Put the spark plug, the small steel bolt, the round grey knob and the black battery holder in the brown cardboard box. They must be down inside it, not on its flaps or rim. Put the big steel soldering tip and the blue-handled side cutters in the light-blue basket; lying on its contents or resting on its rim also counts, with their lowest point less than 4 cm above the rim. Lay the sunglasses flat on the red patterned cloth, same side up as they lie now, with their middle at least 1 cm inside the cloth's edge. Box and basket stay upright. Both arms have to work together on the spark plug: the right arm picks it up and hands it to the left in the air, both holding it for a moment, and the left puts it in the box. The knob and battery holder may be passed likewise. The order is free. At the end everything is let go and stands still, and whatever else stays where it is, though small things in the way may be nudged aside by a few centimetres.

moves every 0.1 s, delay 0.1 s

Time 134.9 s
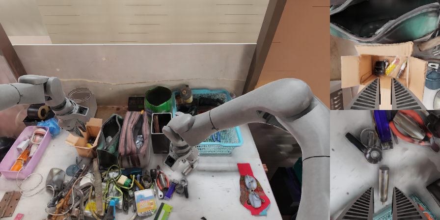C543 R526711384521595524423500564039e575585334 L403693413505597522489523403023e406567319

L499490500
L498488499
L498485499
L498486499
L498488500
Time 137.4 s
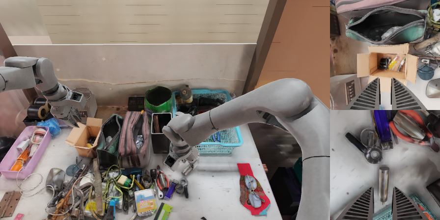C543 R526711384521595524423500564039e575586334 L402676412505597523489523403023e403559314

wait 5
R502508502501501500500
R503516504501502500500
R505517505
R504515504500502499500
R503514503
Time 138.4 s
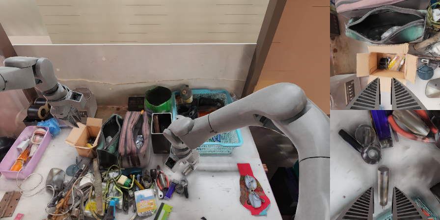C543 R527717386521594525425500566039e574589335 L402676412504597522490523403023e403559314

R503514502
R502508502
R500503500
R500500500500500500470
R500500500500500500470
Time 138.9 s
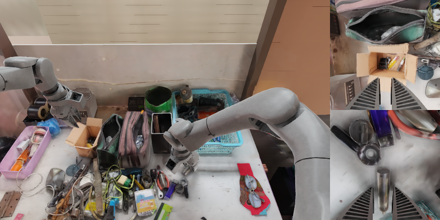C543 R528720387522594524425500566024e573592335 L402676412504597522490523403023e403559314

R500500500500500500486
R500500500500500500488
R500500500500500500488
R500500500500500500488
R499490498
R498480496
R496474492
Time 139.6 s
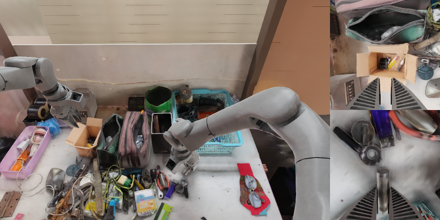C543 R528717386522594524425501566022e574590335 L402676412504597522490523403023e403559314

R494473488
R493474485
R494473485e506486497
R495476487e506488497
R496480489
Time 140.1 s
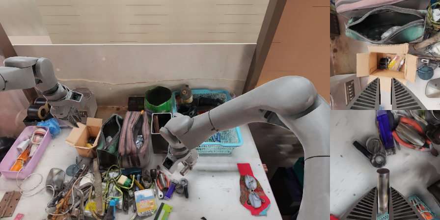C543 R525706378522595524425501566022e575583334 L402676412504597522490523403023e403559314

R497487494
R499494498
R500498499
R500498499
R500498499
hold
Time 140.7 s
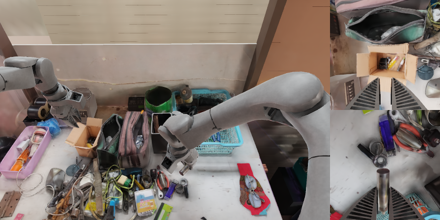C543 R524703377522594525425500566022e576580333 L402676412504597522490523403023e403559314

hold
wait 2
R500494500500498500490 L505500498
R500488500500496500490 L509500496
R500485501501495500490 L512499496
R500485502501495500490 L512499496
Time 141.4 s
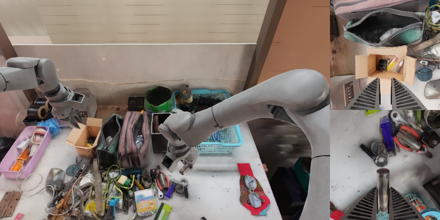C543 R524699377521594525423500563022e577578332 L405676411504597522490522403023e403558313

R501486501500495500490 L512499496499500500500
R503486504500494500490 L512499496
R504486506501494499490 L513499495
R504486506501494499490 L513498496
R504486506501493500490 L512498496
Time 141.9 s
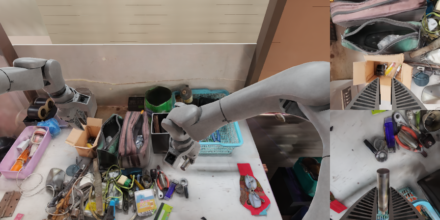C543 R525692378519594528417500556022e580572330 L410676408504598521490521403023e404555312

R504486506500493500490e506483492 L512499496
R503486506500494500490e504483493 L512499496499500500500
R503488510501494500490 L513499495499500500505
R506492513501494500490 L515499494499500500505
R508494515501494500490 L516499495
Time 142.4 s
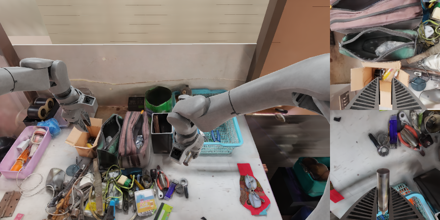C543 R527686381516594529412500547022e584566327 L416676405504598519490519402026e405553311

R508494515501494500490 L515498496
R507494514501494500490 L514498495
R507497514501495500490 L515498495
R508499515500495500490 L515498496499500500500
R508500515500495500490 L515498496
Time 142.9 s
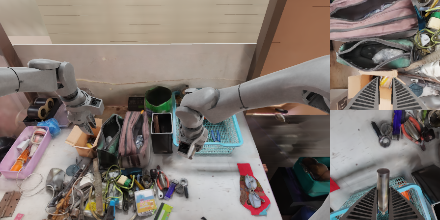C543 R530684387513594531408500539022e587566325 L423676402504598519490519402027e406551311

R508500515500495500490 L515499494
R508501513500496499490 L515500494
R509501514501496499490 L515498495
R509502513501495500490 L515499495499501500500
R509502513500495500490 L515499495
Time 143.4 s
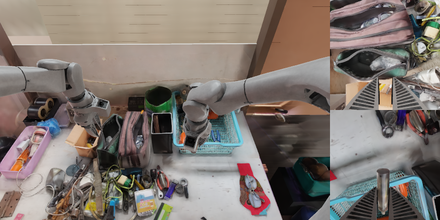C543 R533683394510594533405500531022e589566324 L429676399503598517490518402027e408550311

R509502514500495500490 L515500494
R508502513500495500490 L515500494
R509503512500496500490 L515498495500500500505
R509503513500496499490 L515498495499500500505
R510503513500495499490 L515499495e501501501
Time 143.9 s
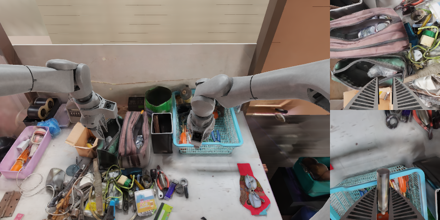C543 R536683401508594534403499524022e590568324 L436676396503599516490516402030e410548311

R509503512500495499490 L515500494e501501501
R509503511499495500490 L512503492
R509503512499495500490 L513501493
R511503512500496499490 L515499494499500500500
R510503512500496499490 L515499495
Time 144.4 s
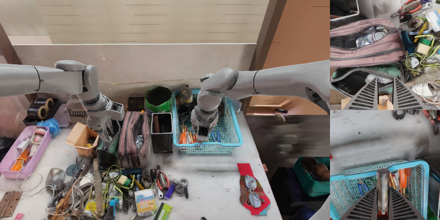C543 R540683407505593535401499516022e590570325 L443675393503599515490516402030e411548312

R510503512500495499490 L514500494
R510503512500495499490 L514501493
R509504511499495500490 L514500494499500500500
R509504512499495500490e500511503 L515500494
R510504512500496499490 L515501494
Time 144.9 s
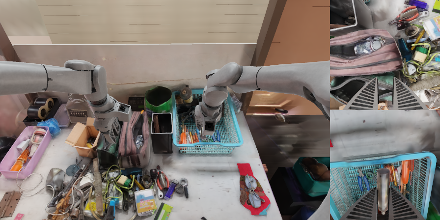C543 R543683414502593536400500508022e590572326 L449675391503599514490514402030e414546312

R509505511500496499490 L515501494
R508504511500495500490 L514501494499501500500
R507507510500496500490 L514501493499501500505
R506509510499496499490 L514501493499500500505
R506511510499496499490 L514500493
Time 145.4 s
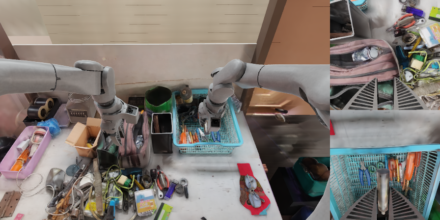C543 R547685420500593536400500502022e589576327 L456675388503599513490513401034e417546313

R506511510500496500490 L515500493499500500500
R506511508500497500490 L514501494
R504513506 L514501494
R502515505 L514501493499500500500
R502516504499498499490 L515501493
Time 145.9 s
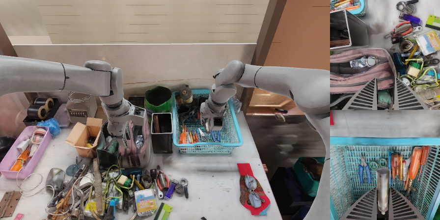C543 R548690425499593537400499498022e586581329 L462675384503599512490512401034e420545314

R502516504 L514501494
R502516503 L514501494499501500500
R501517502 L514501493
R501517502 L514501493
R501517502 L514500494499500500500
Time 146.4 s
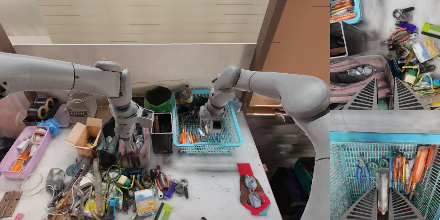C543 R549697427499593536400500497022e584586331 L469675382503599511490511401034e424545315

R501517503 L515501493e506504505
R501517503e498516502 L514501494e505505505
R501516502e499515501 L512502493499500501505
R504519499 L514502493499500501505
R504518500 L515502494
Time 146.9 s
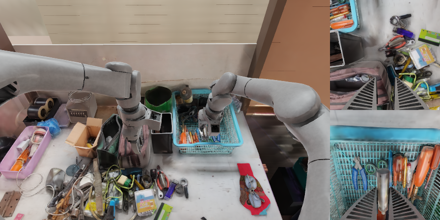C543 R549704428499593536400500497022e582592332 L476675378502600509489509401037e427545317

R501516502 L514502495499500500500
R501515502 L513501494
R501514501 L513502494
R501512500 L514503495
R502511500 L514504494499500500500
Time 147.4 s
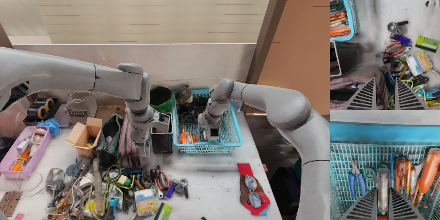C543 R548710429499593536400500497022e580596333 L482676375502600508489508401037e431546318

R502511500 L514504494
R503511500 L514503495
R503508500 L514504495499500500500
R503504500 L513506495
R503502499 L514507494e506508506
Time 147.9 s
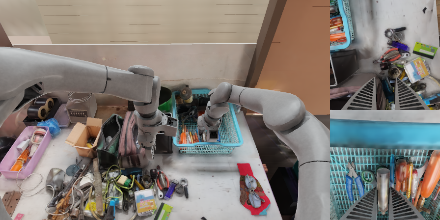C543 R548713429498593536400500497022e579598333 L489677372502600507489507401037e436547320

R503502499 L514507494499499500500
R503502499 L512507495
R502501500500499500515 L512507495499500500505
R501501500500499500515 L513508495499500499505
R502501500500500500512 L513509495
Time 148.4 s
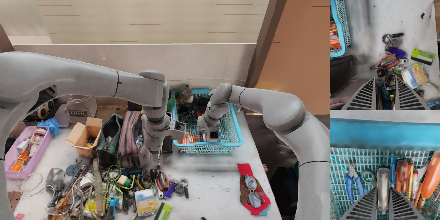C543 R549713429498593536400500496033e579598333 L495680370502600505490505401041e439550322

L513509495
L512508494499500500500
L511509495
L512510495
L512510495
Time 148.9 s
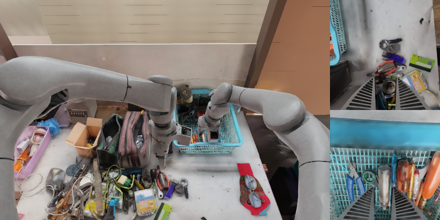C543 R549713429498593536400500496034e580598333 L500685367502600504490505401041e443553324

L512510494499500500500
L512510495
L512510495
L512510495499500500500e515504500
L512510494e516504500
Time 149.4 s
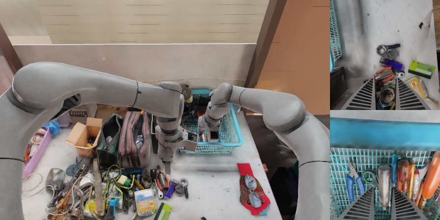C543 R549713429498593536400500496034e580598333 L505690364501600503490503401041e448557326

L514508497499500500500
L514508496
R500495498 L512510495499500499505
R500490497 L511511495499500499505
R499486498 L511512495
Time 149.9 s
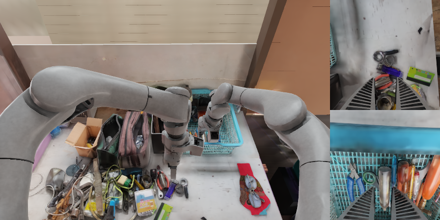C543 R549712428499593536400500496034e581597333 L510694363502600501490502401044e453560326

R498485499 L512512495
R498486499 L510511495
R498485499 L508511496e512505499
R498483498 L506511498e511504499
R498482498 L506509501
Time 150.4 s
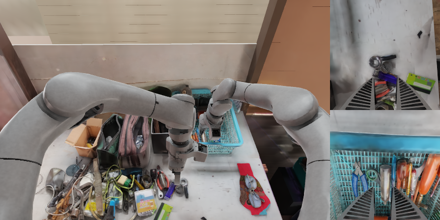C543 R550706427499593536400500496034e583592332 L513700361501600501490501400045e457563327

R497482498 L506509500
R497483497 L505511498499500500500
R497483496 L506511498
R497484496 L506510498
R497483497e506495497 L504510499
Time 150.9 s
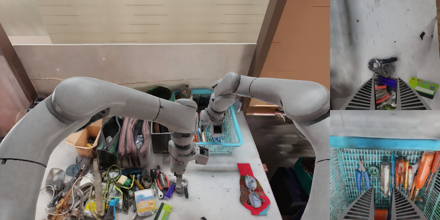C543 R550699425499593536400500496034e586588330 L515704360501600500490500400045e460566327

R497483497e506496497 L503509500
R499486496 L503509501
R499487497 L503508501
R497486498 L502507501
R496487498 L502506501
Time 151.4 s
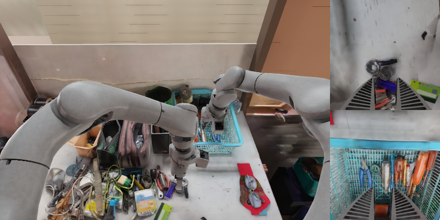C543 R550693424499593536400501496034e588585329 L515708360501600500490500400045e461569328

R496488498 L502506501
R496489498 L503505502
R496490498 L503505502
R495491498 L503504501
R495493499 L502503500
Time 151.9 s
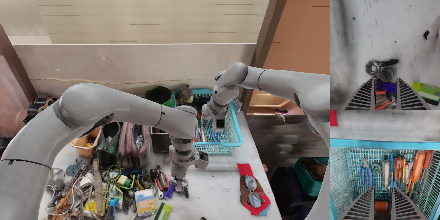C543 R550689423499593536400501496034e589583328 L515710360501600500490500400045e461570328

R496493499 L502502501
R496493498 L502501501
R496493498 L502501501
R496492499 L502501501
R496492499 L502501501
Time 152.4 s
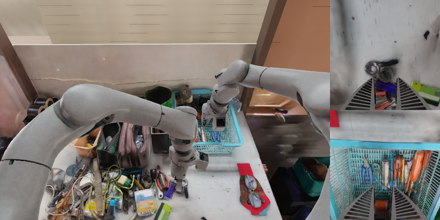C543 R550687422499593536400501496034e590581328 L515711360501600500490500401045e461570329

R496492498
R496492498
R496492498
R496492498
R496493498
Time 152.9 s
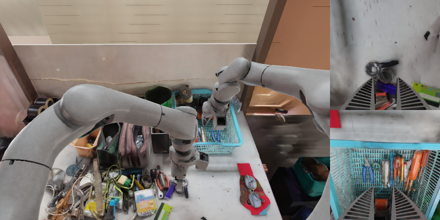C543 R550685422499593536400501496034e590580327 L515711360502600500490500401045e461571329

R496494499
R496495499
R496496500
R496497500
R496497500
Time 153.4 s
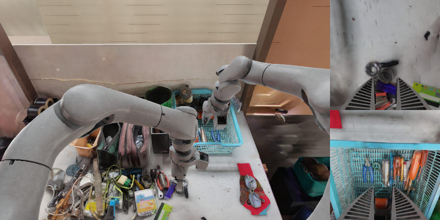C543 R550684422499593536400501496034e591579327 L515711360502600500490500401045e461571329

R496497500
R496498500
R497498500
R498499500
hold
hold
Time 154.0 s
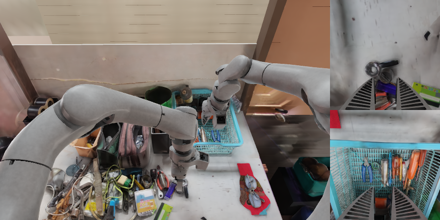C543 R549683422499593536400500496034e590579327 L515711360502600500490501401045e461571329

hold
L500506500
L500512500
L499511498
L500511498
L500512499
L500513499
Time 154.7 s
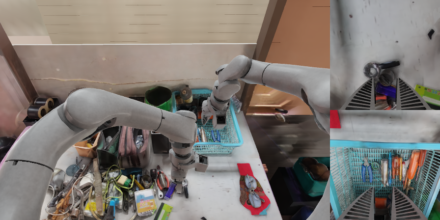C543 R549683422499593536400500496034e590579327 L515716361502600501490501401045e462574329

L500513499
L500508499
L501503499
L501500499499500500474
L500500499499500500474
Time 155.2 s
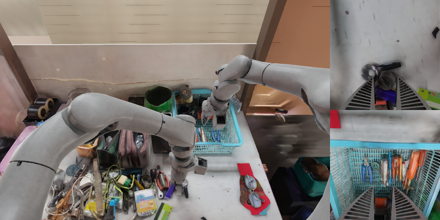C543 R549683422499593536400500496034e590579327 L515719360502600500490500401033e463577330

L500500499500500500487
L500499499500500500487
L500499498499500500487
L500489498
L500478501
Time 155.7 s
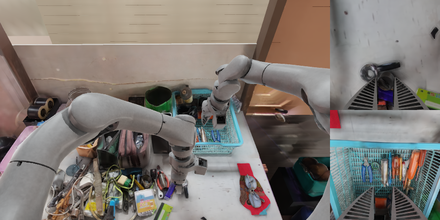C543 R549683422499593536400500496034e590579327 L515718360502600499490500401033e462575329

L499465501
L499458501
L499463502
L498471503
L498485501
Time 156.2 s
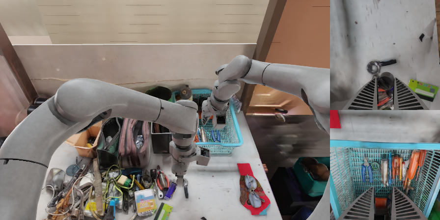C543 R549683422499593536400500496034e590579327 L515702360502600499490500401033e460566327

L499494501
hold
hold
L492491504
L484482508501499500490
L479476513503500500490
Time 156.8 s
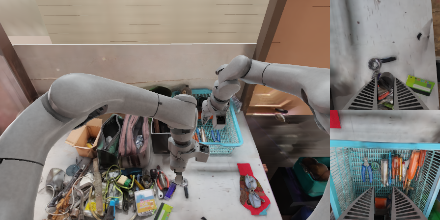C543 R549683422499593536400500496034e590579327 L512698361502600500490500400033e457561326

L477474513
L476474514502500500490
L477474514
L477473514502500499490
L477473514503500499490
